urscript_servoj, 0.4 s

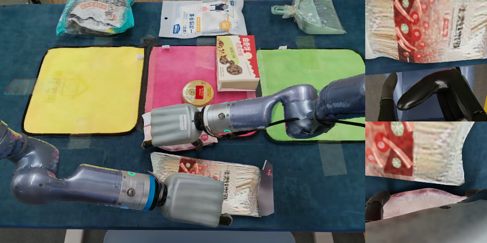R joints 74 -97 6 -61 -128 36 6, 361 48 18, 7 2 -100, 4 100 2, 104, tips 4 67 145, 4 161 145, -14 84 91, -31 83 84, -45 82 69. L joints -64 -84 6 -107 94 36 51, 196 -3 55, -4 -1 -100, -10 -99 1, 96, tips 11 67 140, 21 154 144, 32 81 98, 42 80 77, 56 83 63. Camera 8 -1 695, 52 4 -85, 2 -100 -3
servoj([1.2889, -1.7001, 0.1099, -1.0636, -2.2398, 0.6255, 0.1005]) # right
rq_move(0) # right
set_thumb([0.004, 0.067, 0.145]) # right
set_index([0.004, 0.161, 0.145]) # right
set_middle([-0.014, 0.084, 0.091]) # right
set_ring([-0.031, 0.083, 0.084]) # right
set_little([-0.045, 0.082, 0.069]) # right
servoj([-1.1138, -1.4620, 0.0985, -1.8674, 1.6431, 0.6335, 0.8927]) # left
rq_move(15) # left
set_thumb([0.011, 0.067, 0.140]) # left
set_index([0.021, 0.154, 0.144]) # left
set_middle([0.032, 0.081, 0.098]) # left
set_ring([0.042, 0.080, 0.077]) # left
set_little([0.056, 0.083, 0.063]) # left

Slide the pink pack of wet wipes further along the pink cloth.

servoj([1.2760, -1.6987, 0.1311, -1.0580, -2.2440, 0.6160, 0.0387]) # right
rq_move(0) # left
set_thumb([0.011, 0.068, 0.140]) # left
set_index([0.021, 0.153, 0.144]) # left
